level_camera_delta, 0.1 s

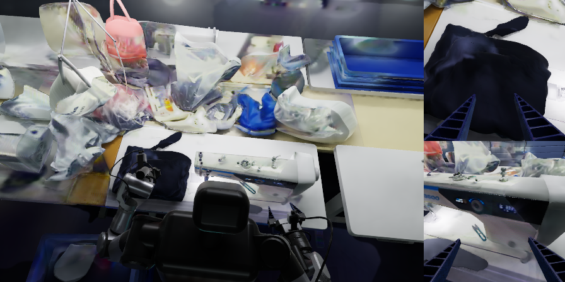R 344 1184 367, -18 27 95, 98 1 19, 103. L -282 1219 554, -2 78 63, 98 -9 15, 61. Camera 1401, 2 86 52, 100 -2 0

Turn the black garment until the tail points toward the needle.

L503511508491486498499
